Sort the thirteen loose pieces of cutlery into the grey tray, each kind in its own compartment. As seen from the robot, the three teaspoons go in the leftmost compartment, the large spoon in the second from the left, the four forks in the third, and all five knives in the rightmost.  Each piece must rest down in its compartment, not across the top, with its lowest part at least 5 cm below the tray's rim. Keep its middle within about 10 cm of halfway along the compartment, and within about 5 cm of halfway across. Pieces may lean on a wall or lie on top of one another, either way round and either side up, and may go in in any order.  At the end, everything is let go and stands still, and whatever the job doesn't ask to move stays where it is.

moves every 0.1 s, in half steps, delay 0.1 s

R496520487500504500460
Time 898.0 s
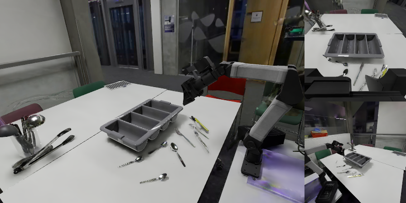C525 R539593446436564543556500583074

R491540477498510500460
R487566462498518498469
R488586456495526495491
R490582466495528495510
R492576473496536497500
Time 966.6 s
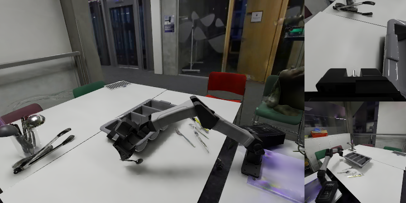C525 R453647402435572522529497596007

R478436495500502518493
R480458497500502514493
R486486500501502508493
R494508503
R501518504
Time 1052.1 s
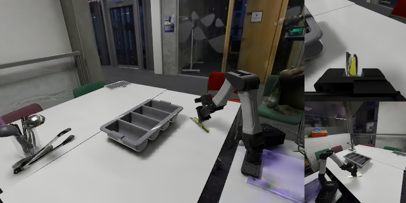C525 R575658501480566573597500526010

hold
R500500498
R500496500
hold
hold
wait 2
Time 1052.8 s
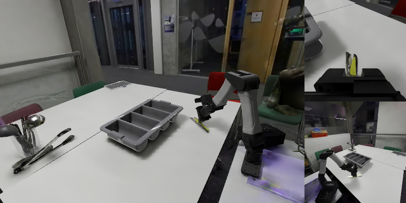C525 R575658501481566572597500526010

hold
hold
hold
hold
hold
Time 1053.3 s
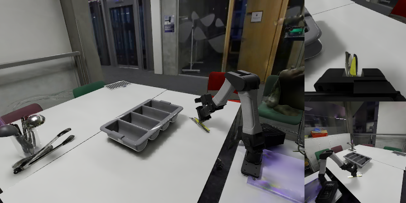C525 R575658501482567572597499525010

R496498501
R498498502
hold
R498498502
R496498501
R496496501
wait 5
R500472502
R500446502
R497406506504498503490
R489368519509494505490
R463344539517486508490
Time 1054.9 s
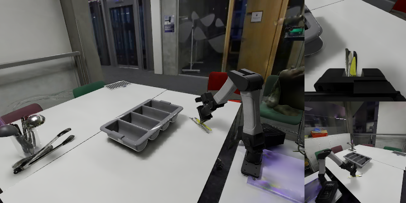C525 R576653497482572567597499526010

R443338551521478511490
R427376551517474508490
R418414542513470508490
R408442536511468506490
R404460540509468505490
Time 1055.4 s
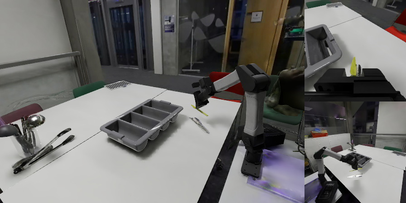C525 R565630505470565570592501539010

R403470546509468505490
R401466549513468508490
R424466540513476508490
R422462542515476508490
R417460546515474508490
